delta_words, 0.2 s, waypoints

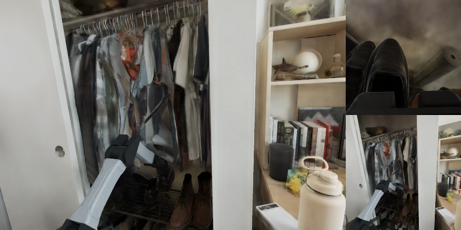R -65 539 950, 25 57 78, 94 -32 -7, 5. Camera 492, -1 18 98, 100 6 0

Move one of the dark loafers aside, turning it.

R left 6 up 40 near 21 tipaway 2 ccw 13 tipright 3 close 5
